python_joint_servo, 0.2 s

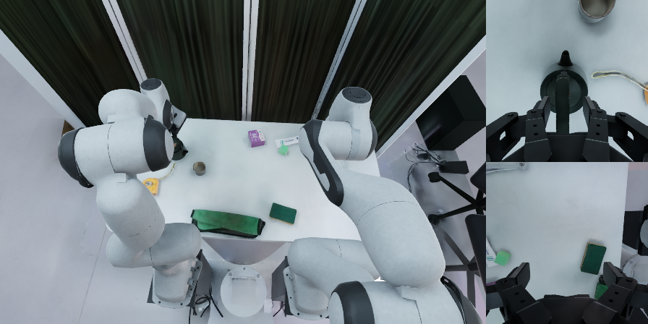R joints 1 -40 0 -153 -1 113 46, 329 -247 312, -2 -1 -100, -100 -1 2, 85. L joints 11 9 1 -136 0 145 73, 496 350 128, 0 0 -100, -96 28 0, 40. Camera -149 6 1141, 48 2 -88, 7 -100 2
right.servo_j([0.019, -0.698, 0.002, -2.678, -0.012, 1.965, 0.799])
right.gripper.move(0.085)
left.servo_j([0.190, 0.153, 0.010, -2.376, -0.003, 2.527, 1.268])
left.gripper.move(0.040)

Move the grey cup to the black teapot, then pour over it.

left.servo_j([0.189, 0.152, 0.010, -2.369, -0.001, 2.522, 1.263])
